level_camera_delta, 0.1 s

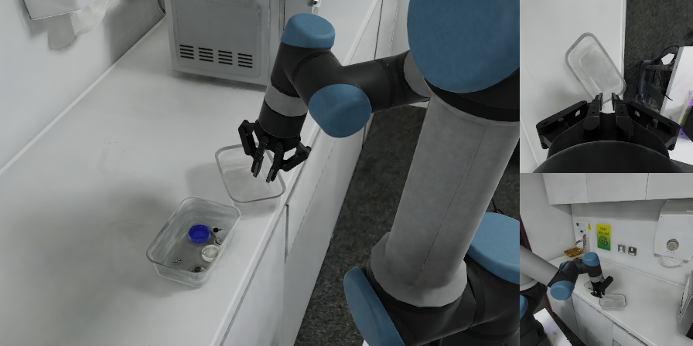R 9 678 833, -22 97 7, 91 24 -34, 19. Camera 786, 0 64 77, 100 0 0

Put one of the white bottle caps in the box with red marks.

R447501447496501486499
